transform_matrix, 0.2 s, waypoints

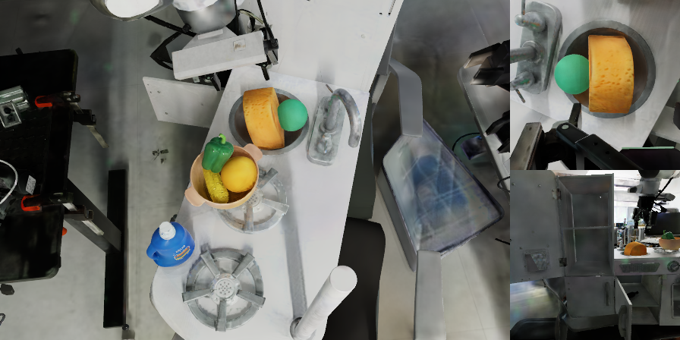R 757 -19 391, 26 -3 -96, -97 2 -26, 84. Camera 739 -531 1038, 4 46 -89, 100 -7 0
matrix: -0.022 -0.965 0.261 0.757 -1.000 0.016 -0.025 -0.019 0.020 -0.262 -0.965 0.391; gripper: 0.084

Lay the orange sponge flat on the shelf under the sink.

matrix: -0.021 -0.962 0.272 0.764 -1.000 0.019 -0.009 -0.018 0.004 -0.273 -0.962 0.393
